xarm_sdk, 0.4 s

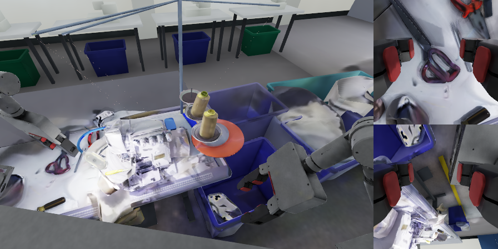R 432 -180 86, -2 37 -93, -100 -4 1, 106. L 582 682 63, 19 5 -98, -19 -98 -9, 106. Base. Head 8 45. Camera 134 7 774, 70 9 -71, 14 -99 1
right.set_servo_cartesian([432.4, -180.5, 85.8, 179.5, 21.9, -87.6])
right.set_gripper_position(849)
left.set_servo_cartesian([582.4, 682.5, 63.0, -175.0, -10.3, -12.2])
left.set_gripper_position(850)
base.move(0.0, 0.0, 0.0)
head.move(8.1, 44.9)

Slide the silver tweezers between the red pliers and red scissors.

right.set_servo_cartesian([432.5, -180.3, 85.9, 179.5, 21.9, -87.6])
right.set_gripper_position(848)
left.set_servo_cartesian([570.8, 658.5, 60.7, -175.5, -3.5, -41.9])
head.move(8.0, 44.9)
